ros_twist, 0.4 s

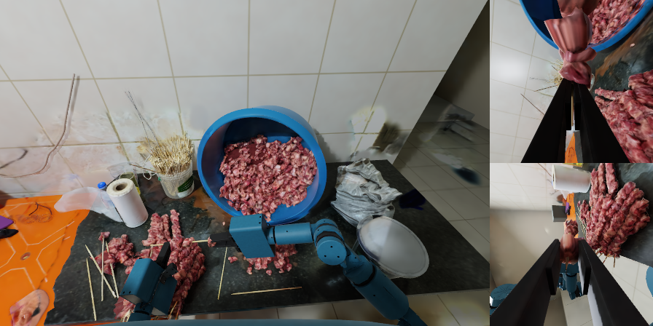R 383 77 250, 11 94 -32, -3 -32 -95, 17. L 393 227 199, 100 -8 0, -3 -33 -94, 2. Base. Camera 60 0 798, 77 -1 -63, 0 -100 1

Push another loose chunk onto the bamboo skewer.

right_twist: {linear: {x: 0.001, y: 0.023, z: -0.010}, angular: {x: 0.00, y: 0.01, z: 0.00}}
right_gripper: {position: 0.003}
left_twist: {linear: {x: 0.000, y: 0.000, z: 0.000}, angular: {x: 0.00, y: 0.00, z: 0.00}}
left_gripper: {position: 0.000}
cmd_vel: {linear: {x: 0.000, y: 0.000}, angular: {z: 0.000}}
